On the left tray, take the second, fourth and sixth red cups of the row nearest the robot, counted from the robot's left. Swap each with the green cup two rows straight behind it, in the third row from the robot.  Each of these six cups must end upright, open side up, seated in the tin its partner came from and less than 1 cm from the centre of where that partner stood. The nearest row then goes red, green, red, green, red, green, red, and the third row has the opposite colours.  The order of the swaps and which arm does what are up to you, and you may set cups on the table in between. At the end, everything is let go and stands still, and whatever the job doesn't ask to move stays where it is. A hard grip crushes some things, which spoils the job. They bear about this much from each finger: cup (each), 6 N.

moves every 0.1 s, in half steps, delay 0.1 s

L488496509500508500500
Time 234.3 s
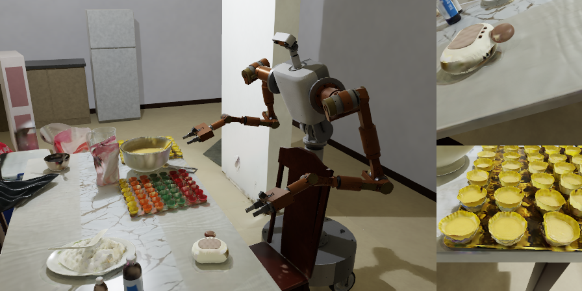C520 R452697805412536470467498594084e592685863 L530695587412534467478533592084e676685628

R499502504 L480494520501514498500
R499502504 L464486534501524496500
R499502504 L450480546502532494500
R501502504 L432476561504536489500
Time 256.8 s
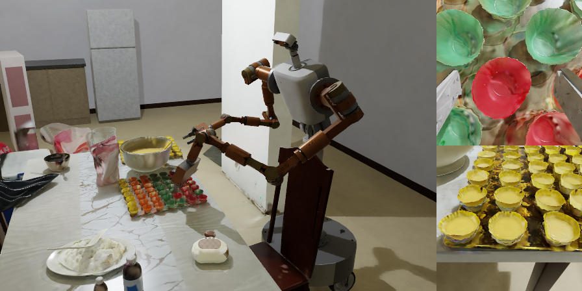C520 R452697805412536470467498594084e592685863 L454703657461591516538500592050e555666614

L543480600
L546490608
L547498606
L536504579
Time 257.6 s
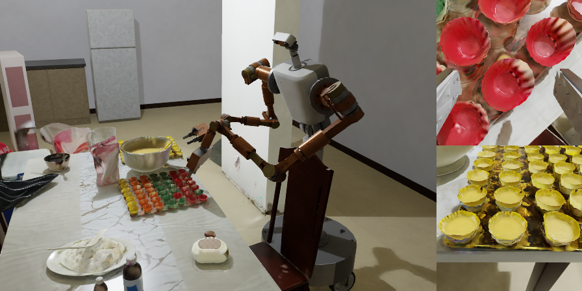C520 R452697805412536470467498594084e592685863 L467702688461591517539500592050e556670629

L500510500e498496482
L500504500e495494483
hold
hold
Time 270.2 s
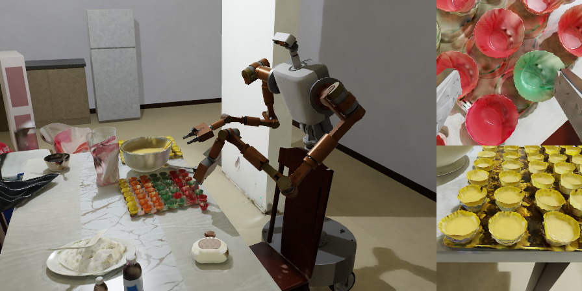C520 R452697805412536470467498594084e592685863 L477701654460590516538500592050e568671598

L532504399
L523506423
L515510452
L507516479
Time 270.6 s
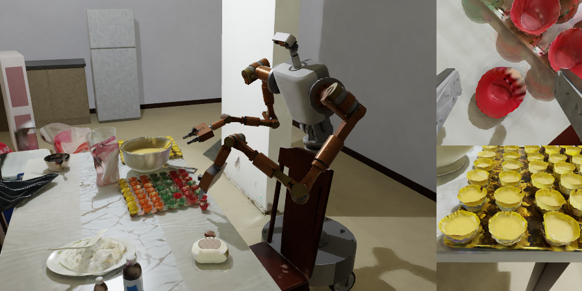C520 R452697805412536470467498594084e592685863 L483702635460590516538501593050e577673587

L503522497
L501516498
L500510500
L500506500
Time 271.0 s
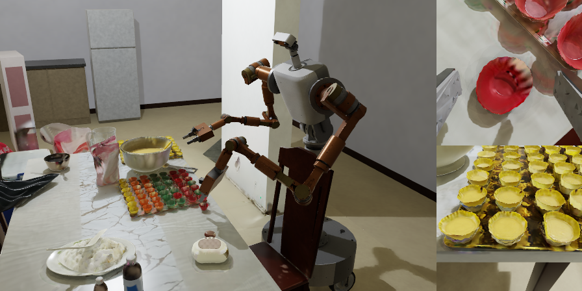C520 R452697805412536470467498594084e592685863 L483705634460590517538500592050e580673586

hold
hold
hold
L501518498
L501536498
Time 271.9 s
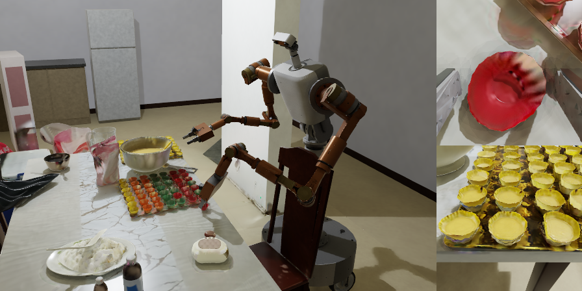C520 R452697805412536470467498594084e592685863 L483712634460590517538500593050e583675587

L502504501500500500486
L500502500500500500486
L500500500500500500495
hold
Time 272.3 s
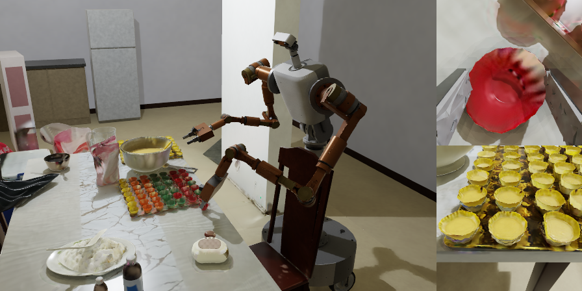C520 R452697805412536470467498594084e592685863 L483713634460590517538500593038e583676587

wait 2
L500486500
L500472500
L499452497
L498434499
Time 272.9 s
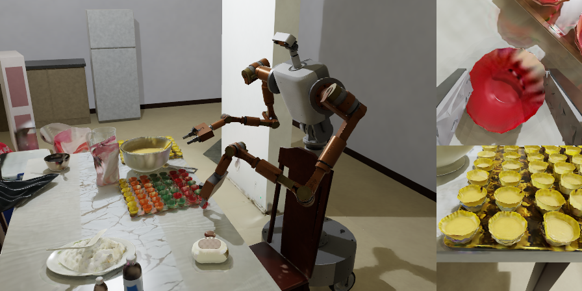C520 R452697805412536470467498594084e592685863 L484709634461591516539501592038e582675587

L498460499
L498490499
hold
hold
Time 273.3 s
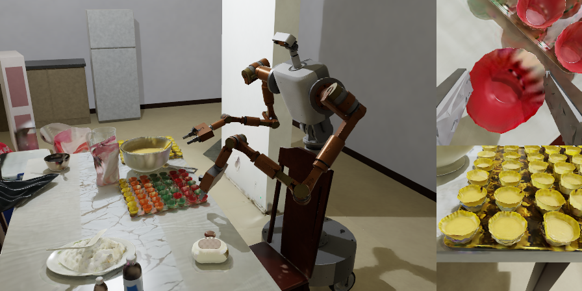C520 R452697805412536470467498594084e592685863 L483702634460590516539501592038e578673587

hold
L484500520
L468500537
L444498561
L429496579
L424496588
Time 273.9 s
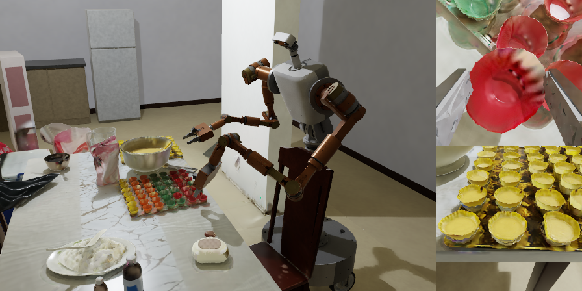C520 R452697805412536470467498594084e592685863 L475703643461591516538500592038e570671594

L423496585
L425496586
L425494586
L425496586
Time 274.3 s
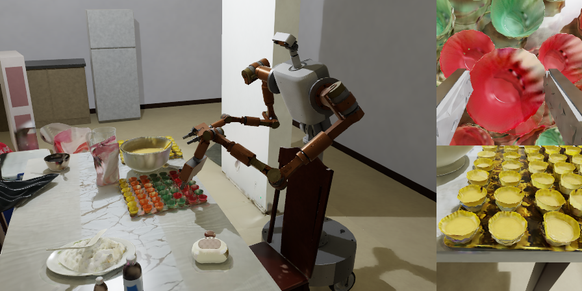C520 R452697805412536470467498594084e592685863 L458702661461591516538500592038e556665610

L425496586e444458592
L445502563e462468571
L466508543
L483520519
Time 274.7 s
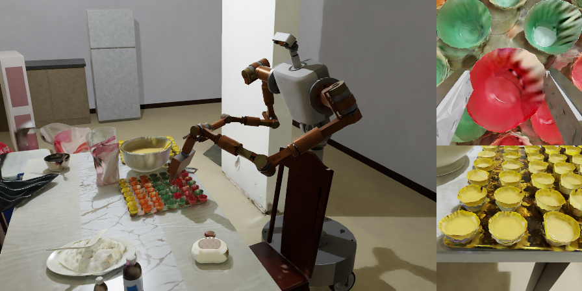C520 R452697805412536470467498594084e592685863 L445703677460590517538499592038e546658625

L496530505
L500530500
L500526500
L500516500
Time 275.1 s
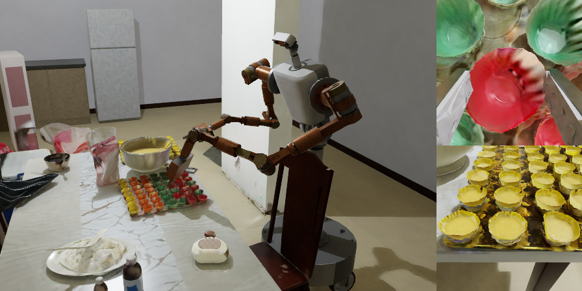C520 R452697805412536470467498594084e592685863 L443709678461590517538499593038e546659627

L502508501
L500504500500500500513
L500502500500500500513e495492490
Le495492490
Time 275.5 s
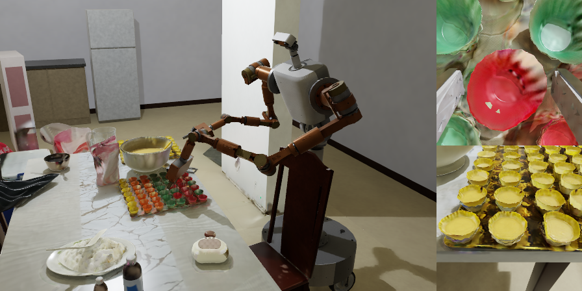C520 R452697805412536470467498594084e592685863 L444711678461590517538500592049e546659628

hold
hold
hold
hold
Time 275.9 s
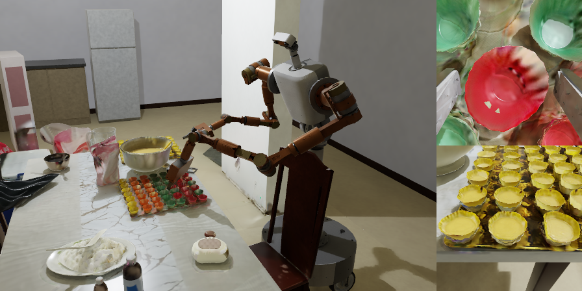C520 R452697805412536470467498594084e592685863 L444711678461591516538500592050e546658627

hold
L500478500
L500458500
L508456524
L517460548
L529470580501500503500
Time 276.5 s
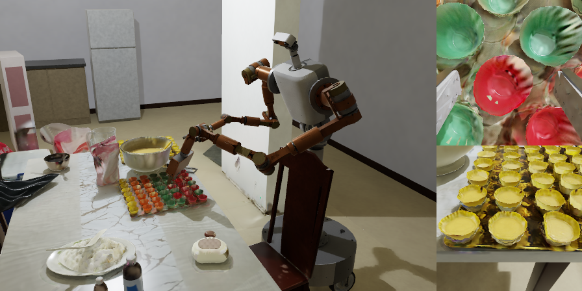C520 R452697805412536470467498594084e592685863 L445703680460590516538500593050e544657628

L540478603502500505500
L543490611502502505500
L543500611502502505500
L532506582e502498530
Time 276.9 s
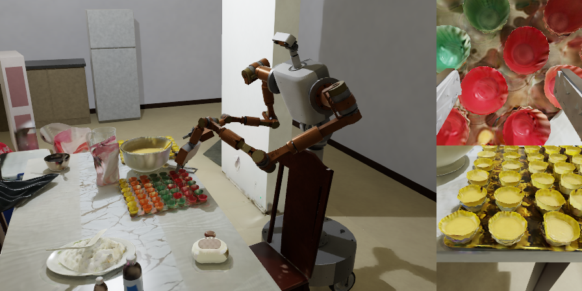C520 R452697805412536470467498594084e592685863 L453699702457589518538500593050e545658637

L522508552e495492513
L507514522
L499520502
L502516501
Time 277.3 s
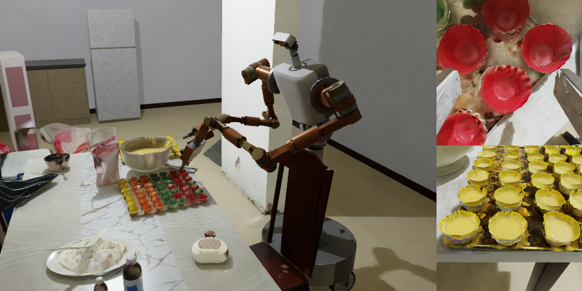C520 R452697805412536470467498594084e592685863 L457701712457588519538499592050e546658641

L500510500e492490482
L500504500e489488483
hold
hold
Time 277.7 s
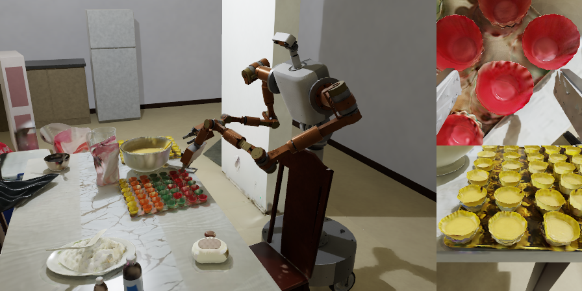C520 R452697805412536470467498594084e592685863 L457704712457589518539500592050e545657640

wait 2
L500518500
L500534500
L503532499
L501526498
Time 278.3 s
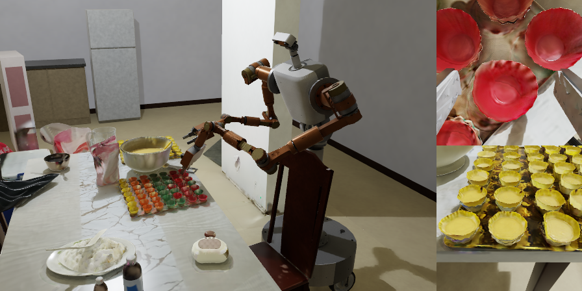C520 R452697805412536470467498594084e592685863 L457708712457588518538499592050e546658639

L500518500e494492487
L500510500e491488484
L499504497499500502485
L500500500499500502485
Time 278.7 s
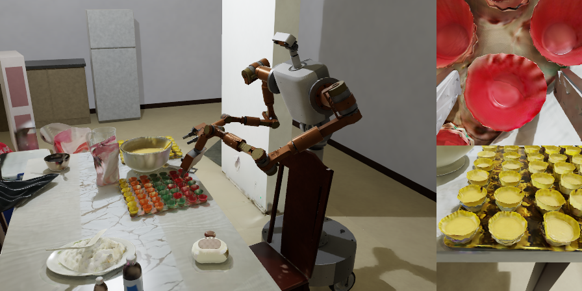C520 R452697805412536470467498594084e592685863 L457711712457588518538500592046e545658638

L500500500500500500495
hold
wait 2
L500486500
L500472500
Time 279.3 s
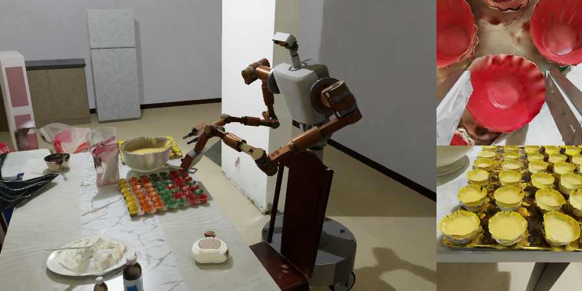C520 R452697805412536470467498594084e592685863 L457711712456588518538500592038e545658638

L500458500
L500450500
L498470499e484478490
L498494499e490486492
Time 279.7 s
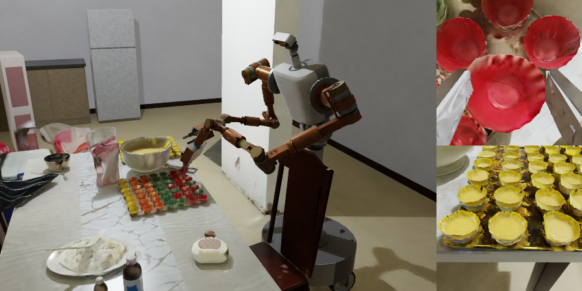C520 R452697805412536470467498594084e592685863 L457703712456588518539501592038e543655637

hold
hold
hold
L509502474
L518504445
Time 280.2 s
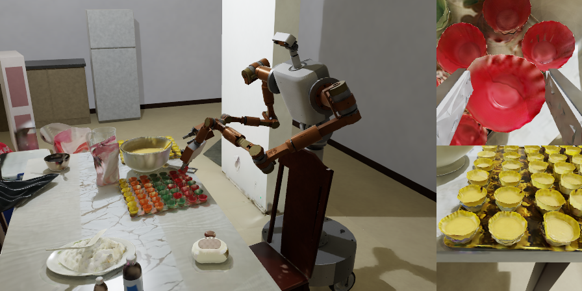C520 R452697805412536470467498594084e592685863 L457702711456588518539500592038e543654634

L529506408
L539502384
L543502375
L541504374
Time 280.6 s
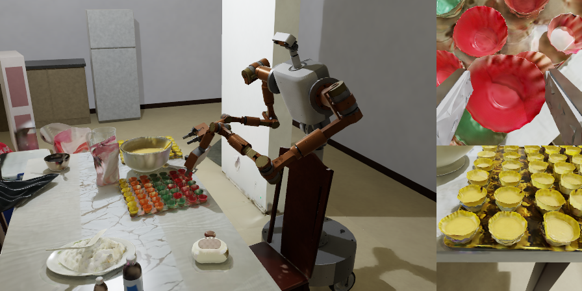C520 R452697805412536470467498594084e592685863 L464702692456588518538500592038e549660617

L541504374
L541504374e566526411
L541504374e570524417
L544504378
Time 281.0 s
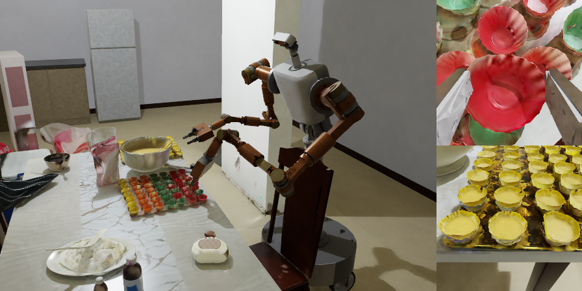C520 R452697805412536470467498594084e592685863 L472702665456588518538500592038e561664595

L543502375
L543502375
L530516409
L521530442e548510473
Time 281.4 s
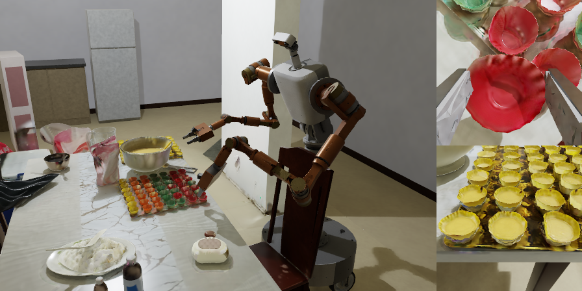C520 R452697805412536470467498594084e592685863 L481703639456588518538500593038e576664578

L511534474e532516494
L505536493
L501530498
L500524500
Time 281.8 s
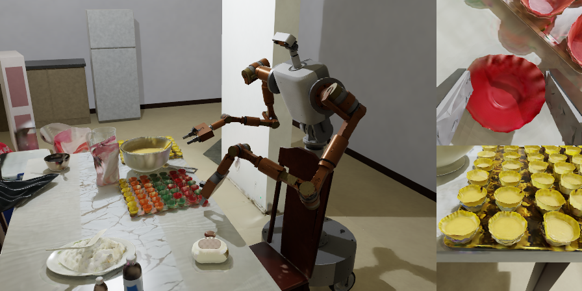C520 R452697805412536470467498594084e592685863 L483709634456588518538500593038e582666575

L500516500
L502510501
L500504500500500500513
L500502500500500500513
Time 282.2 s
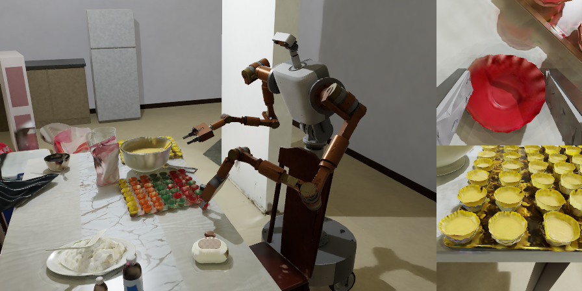C520 R452697805412536470467498594084e592685863 L483712634456588518538500593042e583667575

hold
hold
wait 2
L499472502
L500444500
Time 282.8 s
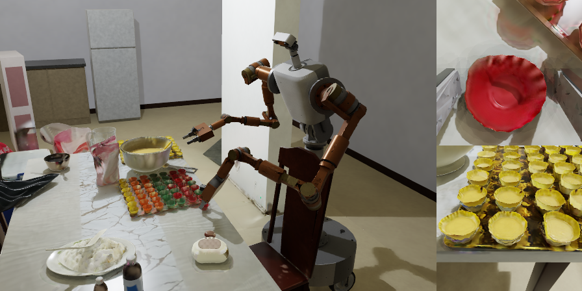C520 R452697805412536470467498594084e592685863 L483712634457588518538500593050e583667575

L483444519
L467454539
L450464567
L437474586
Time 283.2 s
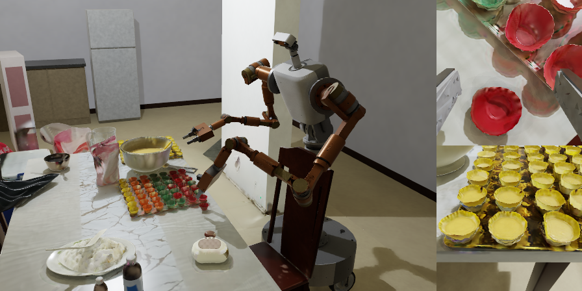C520 R452697805412536470467498594084e592685863 L478701640456588518538501592050e574664579

L433486593
L433494593e431494592
L433496593e436492596
L434496595
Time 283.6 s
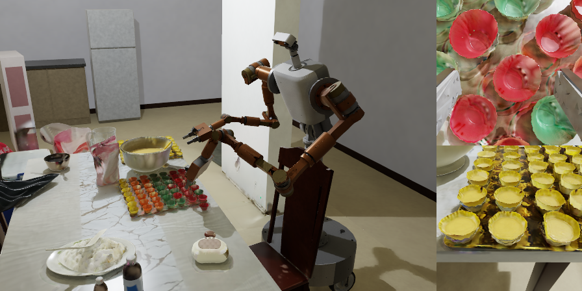C520 R452697805412536470467498594084e592685863 L465700659457588518538500593050e559662596

L432496595
L433496593
L434496595
L434496595
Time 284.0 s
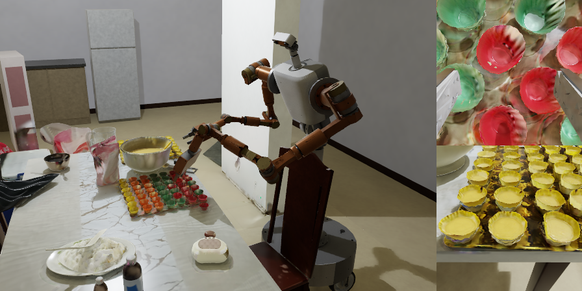C520 R452697805412536470467498594084e592685863 L450700679457588518538499593050e546656616

L435496593
L433494593
L452498570
L471502547
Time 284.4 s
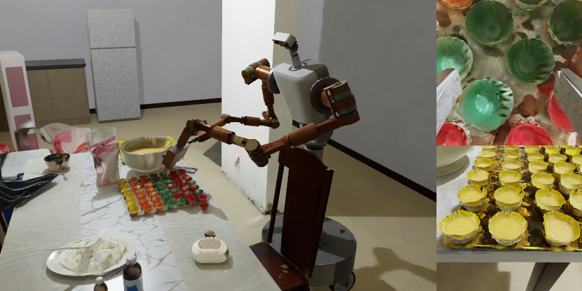C520 R452697805412536470467498594084e592685863 L436699697456588518538500593050e538646636

L486512522
L497518508
L501516503
L500510500
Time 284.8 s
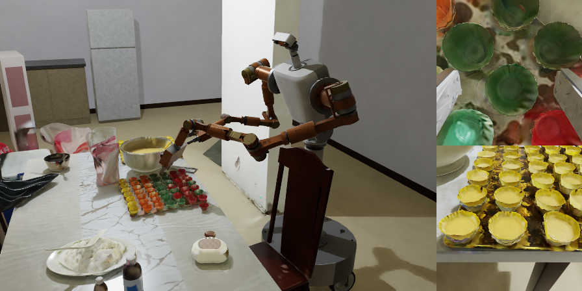C520 R452697805412536470467498594084e592685863 L433702701456588518538500593050e536643644

L500506500e496492494
Le494492492
hold
hold
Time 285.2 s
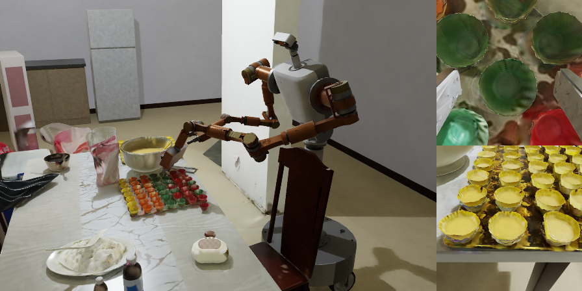C520 R452697805412536470467498594084e592685863 L433704702457588518538500592050e536643643

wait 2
L500516500
L501534503
L501534503
L502526501
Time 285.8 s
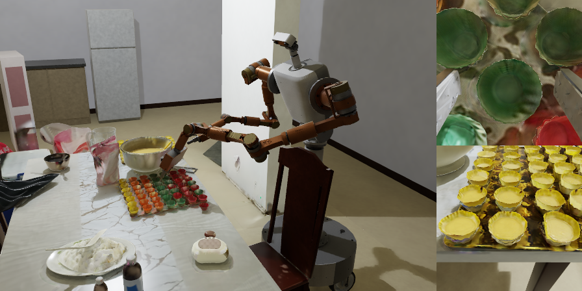C520 R452697805412536470467498594084e592685863 L433708702456588518538499593050e537644644

L502516501
L499508502
L500504500500500500486e494490494
L500502500500500500486e494490492
